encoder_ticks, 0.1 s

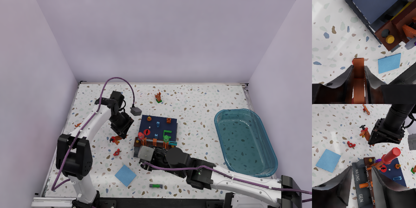R joints 69 72 54 1 5 -22, 174 73 258, 42 86 -29, 88 -30 38, 34. L joints -14 106 87 -65 18 30, 319 190 111, 0 -32 -95, -71 -67 22, 17. Camera -94 14 996, 56 1 -83, 1 -100 -1
2834,2870,2667,2061,2107,1795,34,1888,3259,3034,1307,2248,2393,17

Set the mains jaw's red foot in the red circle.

2861,2965,2612,2290,2104,1702,34,1880,3235,3009,1270,2281,2406,0
